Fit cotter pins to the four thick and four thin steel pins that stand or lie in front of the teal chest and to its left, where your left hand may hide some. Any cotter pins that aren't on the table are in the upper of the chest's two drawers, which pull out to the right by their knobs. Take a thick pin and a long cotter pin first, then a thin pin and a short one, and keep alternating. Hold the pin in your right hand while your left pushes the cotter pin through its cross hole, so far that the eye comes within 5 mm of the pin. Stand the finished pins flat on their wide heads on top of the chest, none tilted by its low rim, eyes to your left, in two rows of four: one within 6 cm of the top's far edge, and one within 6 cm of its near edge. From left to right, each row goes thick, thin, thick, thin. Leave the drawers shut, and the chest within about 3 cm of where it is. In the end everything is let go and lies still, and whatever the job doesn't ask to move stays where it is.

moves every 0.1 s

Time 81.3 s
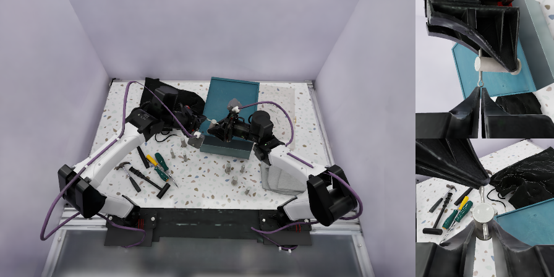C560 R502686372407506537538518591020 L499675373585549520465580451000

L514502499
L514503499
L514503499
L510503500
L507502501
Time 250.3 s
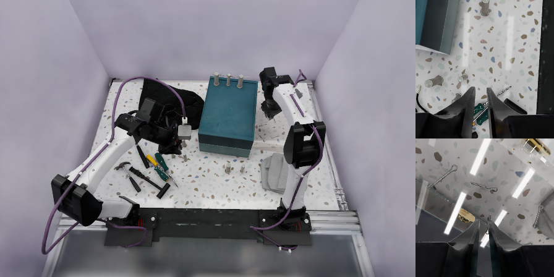C560 R569713401535591521544504410013 L476696352571570502504500400013

R503503491495511506500
R502502492496509504500
R502503493497509503500
R503505493496508502500
R504506492496508502500
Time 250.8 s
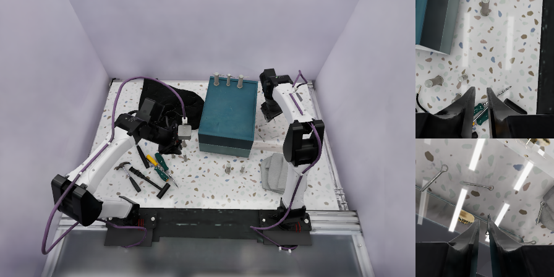C560 R569716400533593516537503407013 L476696352571570502504500400013

R504506491496508502500
R504505491496507502500
R504504491496506502500
R505504490496505501500
R505503490495505501500
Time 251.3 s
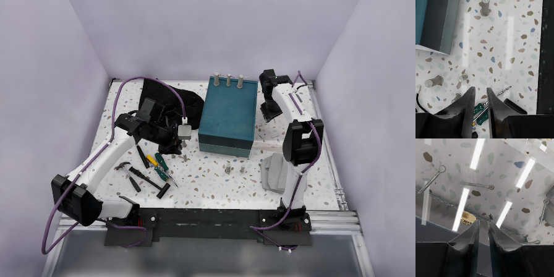C560 R568717400533593515534503406013 L476696352571570502504500400013

R506503490496504501500
R506502491496504501500
R506501491496503501500
R505500492496503500500
R503500494497502500500
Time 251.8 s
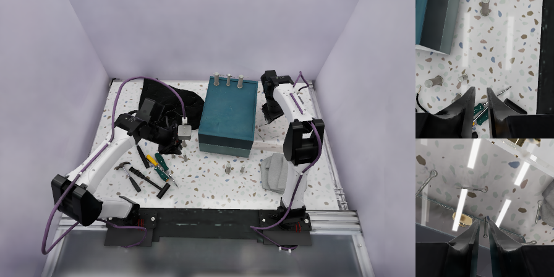C560 R569718398533594511531501405013 L476696352571570502504500400013

R500500496
hold
R499499501
R499499502
R500499503
R500499503
R500498502
R500498502
R500498502
R500498502
R500498501
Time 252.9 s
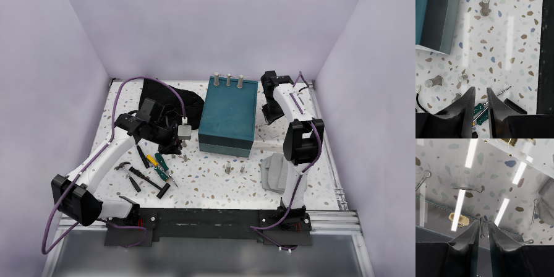C560 R570718397533594510530499405013 L476696352571570502504500400013

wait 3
R498500501500499502500
R497500501499499505500
R495502502498498507500
R496504502497497509500
R496508500496497508500
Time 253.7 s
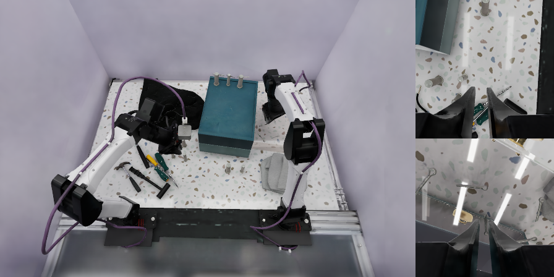C560 R569718398527596510530501405013 L476696352571570502504500400013

R495511498496497507500
R495512498497497505500
R496514499498498504500
R498513499499498502500
R499512498
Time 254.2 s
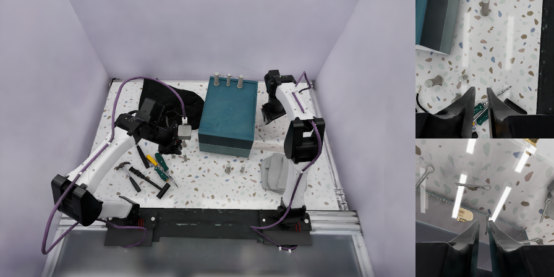C560 R568720399522597509532501405013 L476696352571570502504500400013

R500511497
R500508497
R500508497
R500508496
R500507497
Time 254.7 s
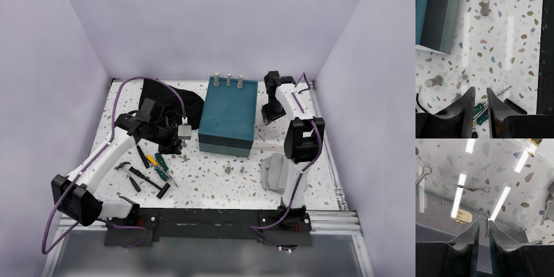C560 R568721399522597509533501405013 L476696352571570502504500400013

R500506498
R500505498
R501505498
R501505498
R501505498
R501505498499500500487
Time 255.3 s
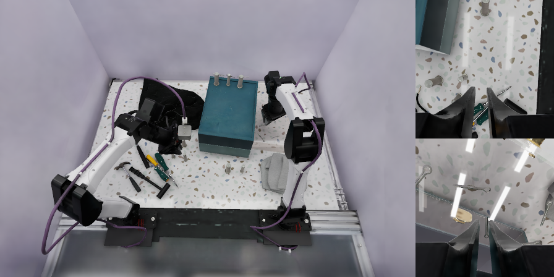C560 R568721398521597508533501406010 L476696352571570502504500400013

R500505498499500500487
R500505500500501500494
R501505501
R501505501
R501505501
R501500501
R500495501
R501482498
R501469494501502500498
R499451483503500502498
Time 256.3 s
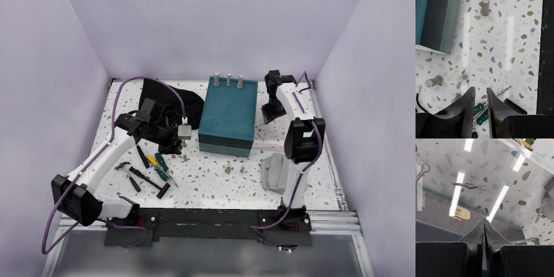C560 R567718398521597508534500406002 L476696352571570502504500400013

R497438472504499503498
R496431456506495504498
R497440463507496504498
R496443457508493504498
R494459455505493504498
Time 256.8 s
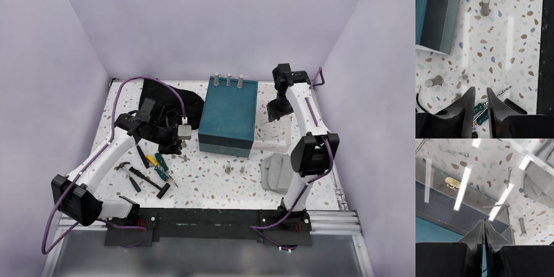C560 R567699386516597516537509408002 L476696352571570502504500400013

R493470451502492503498
R491470451503492503498
R492476465503493503498
R490482463504494502498
R487490460503495501498
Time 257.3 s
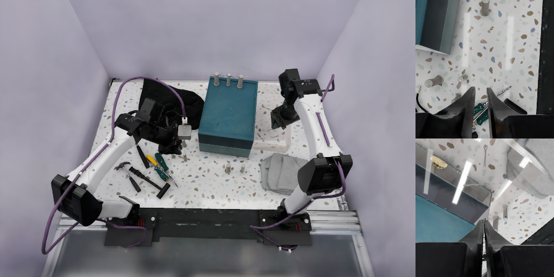C560 R566692372513597519542512410002 L476696352571570502504500400013

R484494452503495501498
R487490467505497501498
R488497471505500500498
R487509472503502499498
R485520465501503497498
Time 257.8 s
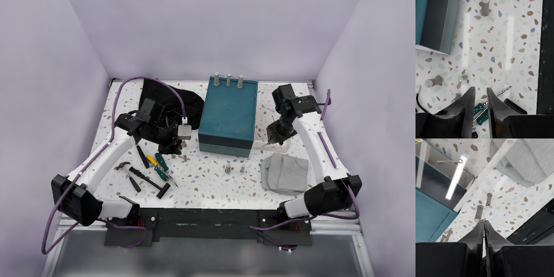C560 R560694357511597520548512413002 L476696352571570502504500400013

R489512477503503498498
R492512484505504498498
R492518488505504498498
R490529482502503497498
R491520488503502498498
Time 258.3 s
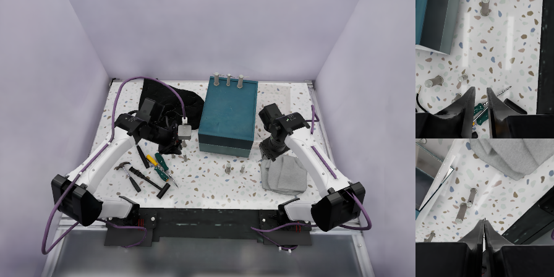C560 R555704346514598516549507413002 L476696352571570502504500400013

R493521493504502498498
R493524495504502498498
R492533490502501497498
R492523493502501498498
R492524496503502499498
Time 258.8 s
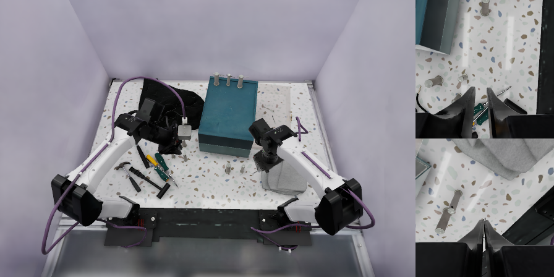C560 R552716340516598513550503414002 L476696352571570502504500400013

R492526498503502499498
R491536493501501498498
R492526496
R491525499502501498498
R491523501502502499498
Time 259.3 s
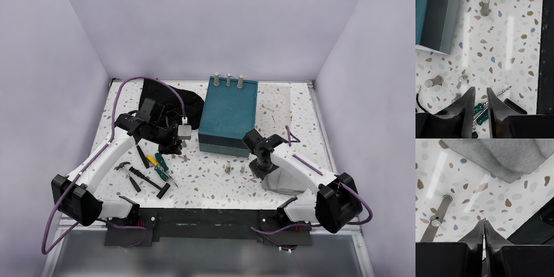C560 R550727337518598511551500414002 L476696352571570502504500400013

R492526498
R494523498501501498499
R494516500
R494512502503501499499
R496511502503502499499
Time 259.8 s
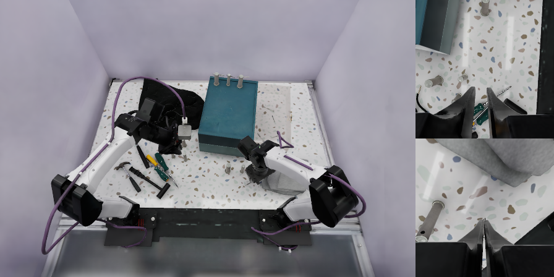C560 R548735335519598510552499414002 L476696352571570502504500400013

R497510501502502499499
R498510501
R498509501
R498509500
R498508500
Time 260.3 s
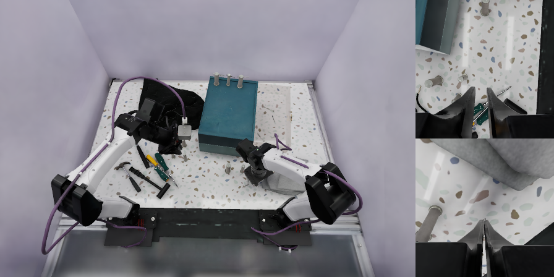C560 R547739335519598510551499414002 L476696352571570502504500400013

R498505500
R499503501
hold
hold
hold
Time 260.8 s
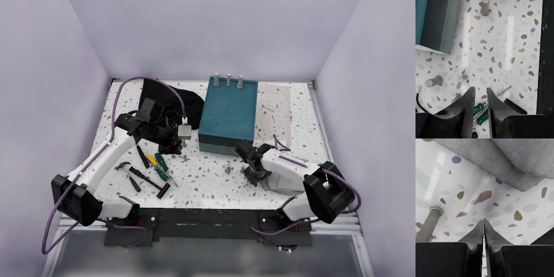C560 R546740336518598510551500414002 L476696352571570502504500400013

hold
R502500499
R502500499
R502500500
hold
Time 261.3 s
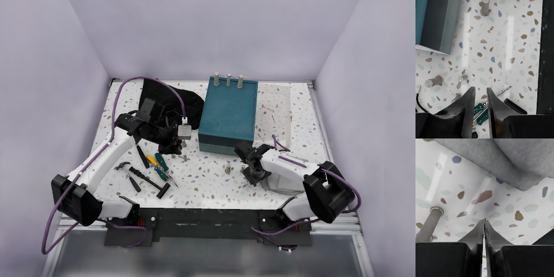C560 R546740336519598511550500413002 L476696352571570502504500400013

hold
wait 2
R501504499
R501508499
R501510499
R499508501
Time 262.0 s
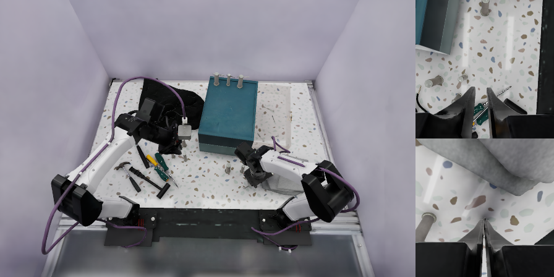C560 R548742334521597510550498413002 L476696352571570502504500400013

R497504503
R497501503
R498500502
R498500502
R499500501501500500516
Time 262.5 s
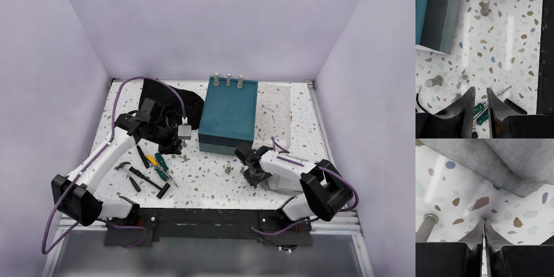C560 R547743335520597511550499413003 L476696352571570502504500400013

R499500501501500500516
R500500500501500500514
R502500496
R502500496
R502501496
R502500496
R502500496
R502501496
R502498496
R502495496
R502492496
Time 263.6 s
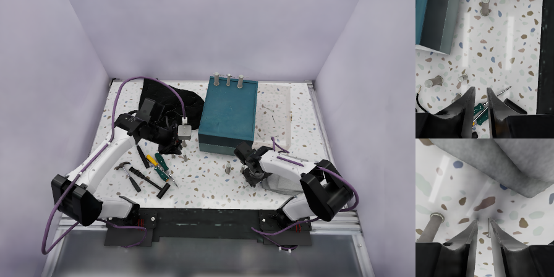C560 R546743336519597513550502413017 L476696352571570502504500400013

R502490496
R501477494501497500500
R499464495505495501500
R492453503509490501500 L508504497502499496500
R487448511510487499500 L517508494504497493500
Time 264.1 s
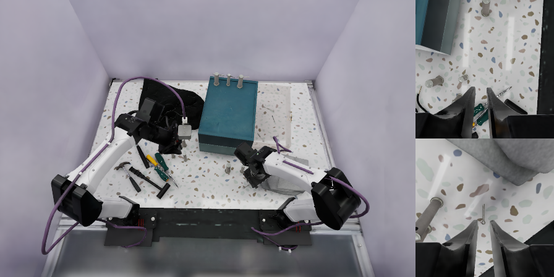C560 R545735335518597518555505416017 L476697352572569503504500400013

R487454514508487496500 L520511493505496492500
R488458517506486493500 L529513493507494489500
R489460518506485491500 L534514500509491488500
R489462520505484490500 L536517502510490487500
R488460523506484490500 L539516504510488488500
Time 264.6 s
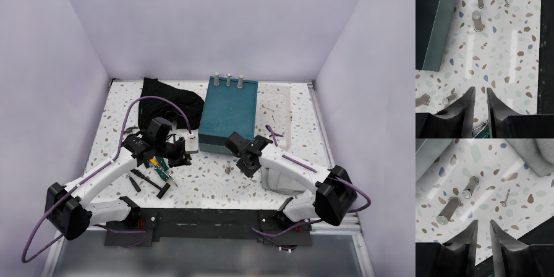C560 R538720342520593530568509427017 L486706344578562508507504400013

R489460525506484489500 L541513507510487488500
R490460526506485488500 L542511507510486488500
R490460527506484488500 L542510506508485491500
R491460528506485487500 L541512505506484493500
R491460529507485487500 L540513504505483495500
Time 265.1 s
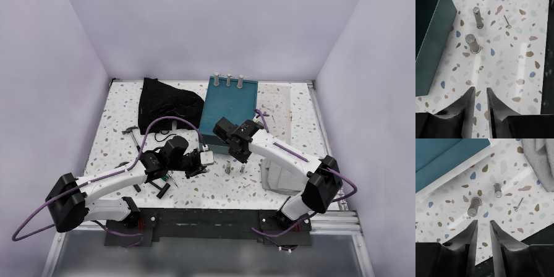C560 R532707353524589540580505440017 L501714340581556518515510402013

R490460529508484487500 L539516504503482497500
R490460529508484488500 L539516504501482498500
R491461528508484489500 L538514505500482499500
R489463527509484491500 L542508506499482498500
R488465526510483492500 L547499508499482495500
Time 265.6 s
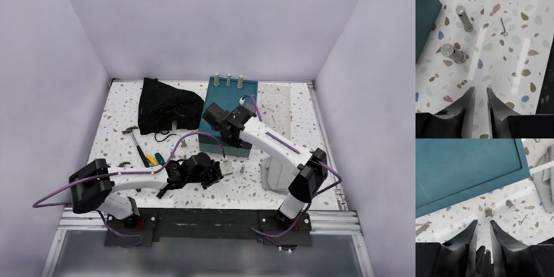C560 R526695363525582552589501455017 L514725335574562526526508404013

R486467525510483494500 L549497508498483494500
R484472523511487495500 L547501506497483494500
R482477521513490496500 L546505505496484495500
R481481519513493496500 L545506504496484495500
R486485515511496498500 L540507504497486495500
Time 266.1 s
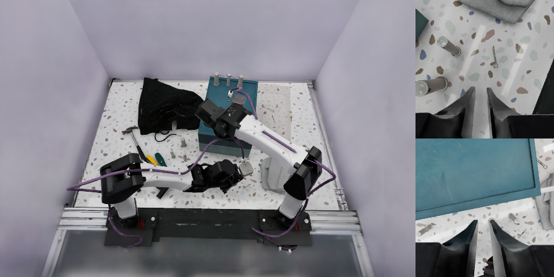C560 R521690369523575562595498468017 L530731333569565531539503408013

R491485514509498500500 L534507504498488495500
R496486511507499501500 L527506504499490495500
R497486509506499502500 L523504504500491495500
R497487508505499502500 L520499505502492494500
R497487507504499502500 L517498505503494494500
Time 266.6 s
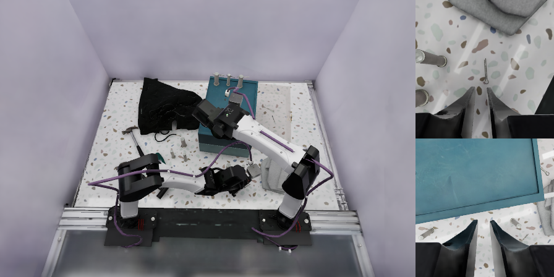C560 R520690370523573565595497469017 L537737332566567534545500411013

R497488506504500502500 L515497505503495494500
R497490505503500502500 L514498506504495494500
R499495502 L514499505504495494500
L514499505504496494500
L513500504504496495500
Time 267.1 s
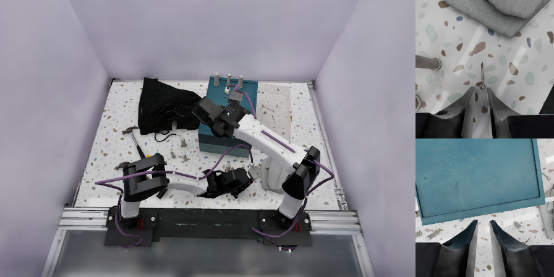C560 R519687372522571567595500469017 L539740332567566535547500412013

L512498505503496495500
L510496506503496495500
L510493506503496495500
L509491506503496495500
L509492506503497495500
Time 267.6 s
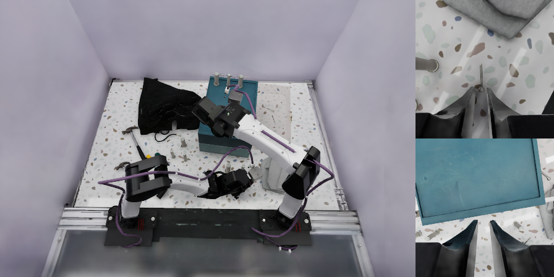C560 R519687372522571567595500469017 L539741332567565536547500412013

L509492505503497495500
L508493505503497496500
L506495503502498497500
L504496502
L501498501
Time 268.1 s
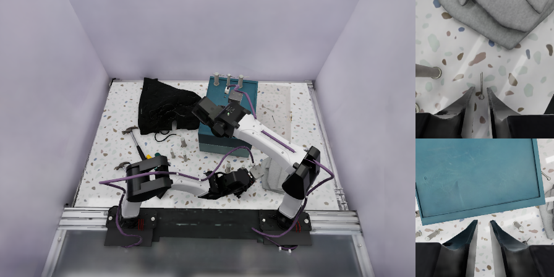C560 R519687372522571567595500469017 L542739333568561539550500413013

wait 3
L497503498
L495504496
L495508495
L493512495500501501500
L492517495
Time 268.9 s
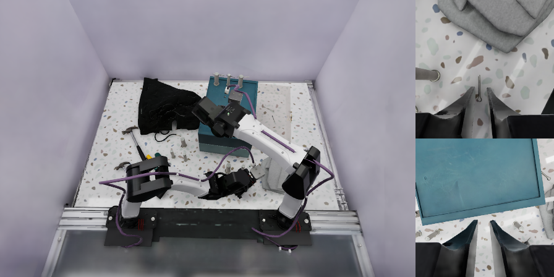C560 R519687372522571567595500469017 L543738332570559540550499413013

L490522496499501503500
L490521497499501504500
L490517497499501504500
L491512497499501503500
L491511497
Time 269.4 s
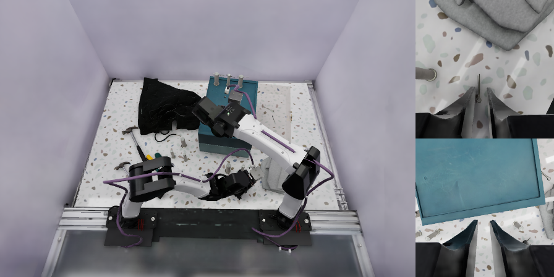C560 R519687372522571567595500469017 L543741332570560539550500413013

L490511497499501503500
L490511497499501503500
L491510497499501503500
L493507498
L493508498499501503500
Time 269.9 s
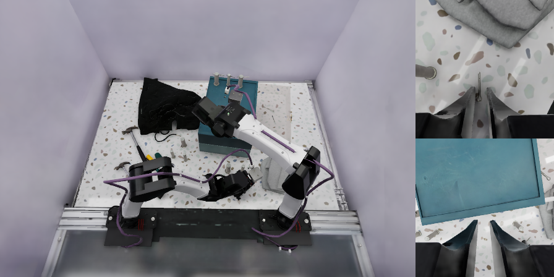C560 R519687372522571567595500469017 L542742332570559540550499413013

L493508498499501503500
L493507498499501504500
L493507498499500504500
L493507498499500504487
L493507498499500504487
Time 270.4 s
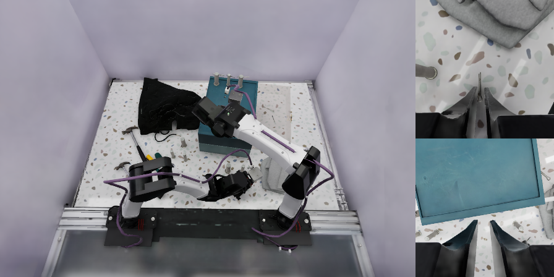C560 R519687372522571567595500469017 L542742332570559540550499413004

L493507498499500504493
L493507498499500504500
L493507498499500504500
L494506499499500504500
L495506499499500503499
L495505499500500503499
L495500499500500503499
L495495499
L491482497503501504499
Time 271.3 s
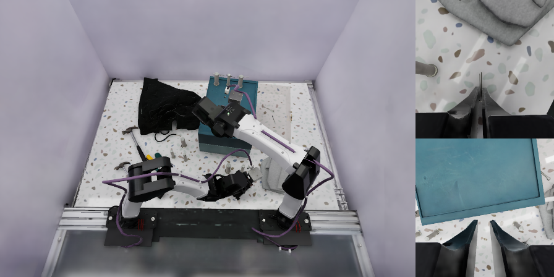C560 R519687372522571567595500469017 L540742332569561539549500413002

L490469496506502504499
L483460499510505502499
L481451505514507498499
L481443511517508494499
L495446514516506490499
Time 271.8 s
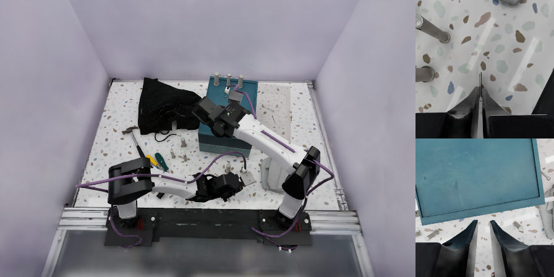C560 R519687372522571567595500469017 L527737329564567538541512410002

L497446515516508488499
L493448517517509488499
L484447518518510489499
L496447516516508487499
L498444517516510486499
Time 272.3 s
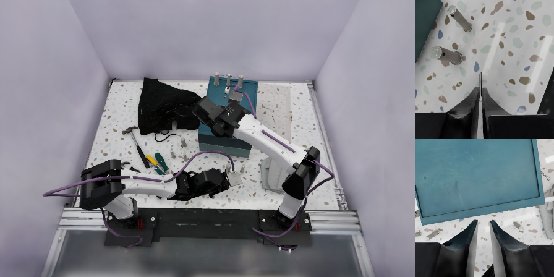C560 R519687372522571567595500469017 L515728332568562539531524408002

L495447518516511488499
L486447520517513489499
L494449518515510488499
L495448517515512489499
L493451518515513491499
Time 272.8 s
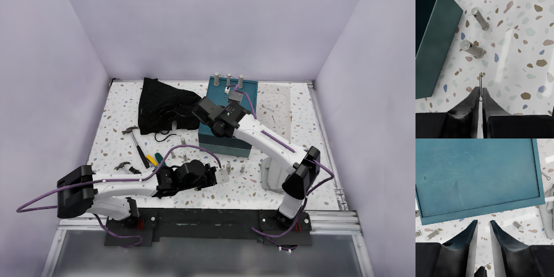C560 R519687372522571567595500469017 L506719336573557538521534408002

L485450522516514492499
L491453518515512491499
L492452518516513492499
L492454518516515493499
L486451524517515494499
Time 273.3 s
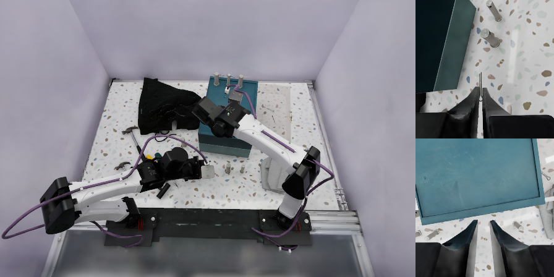C560 R519687372522571567595500469017 L495711343577554534510543410002

L492451521516513492499
L496446520517515492499
L497439522519516492499
L493432529521517491499
L497435527520513490499
